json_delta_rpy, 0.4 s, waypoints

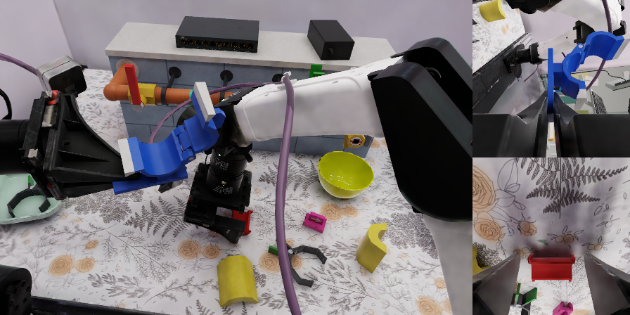R 241 29 15, 0 16 -99, 100 -1 0, 77. L 110 132 271, 31 -95 -8, -19 -14 97, 6. Camera -113 2 519, 72 5 -69, 11 -99 4

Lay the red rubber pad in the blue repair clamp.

{"right": {"position": {"x": 0.3, "y": 0.0, "z": 0.0}, "rotation": {"roll": 0.0, "pitch": 0.2, "yaw": -0.1}, "grip": 0.27}, "left": {"rotation": {"roll": 0.0, "pitch": 0.1, "yaw": 0.2}, "grip": 0.00}}
